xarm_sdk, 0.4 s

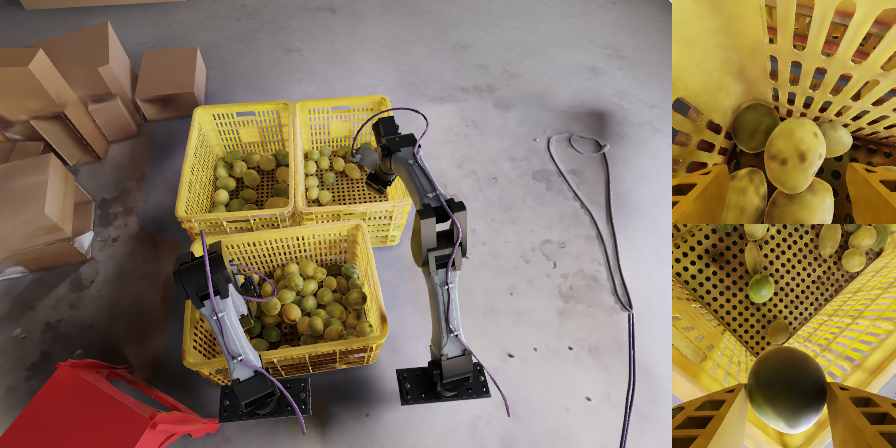R 541 -130 312, 37 5 -93, 74 -61 26, 44. L 338 323 111, 69 21 -69, 32 -95 3, 67. Camera -135 43 1158, 54 -3 -84, -8 -100 -1
right.set_servo_cartesian([540.9, -130.2, 311.8, 164.1, -15.6, 54.8])
right.set_gripper_position(403)
left.set_servo_cartesian([337.7, 322.7, 110.9, 177.7, -46.2, 20.4])
left.set_gripper_position(610)

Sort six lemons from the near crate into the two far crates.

right.set_servo_cartesian([594.3, -119.4, 273.2, 160.0, -17.4, 59.9])
right.set_gripper_position(199)
left.set_servo_cartesian([342.4, 321.2, 102.5, 177.7, -45.9, 19.9])
left.set_gripper_position(599)
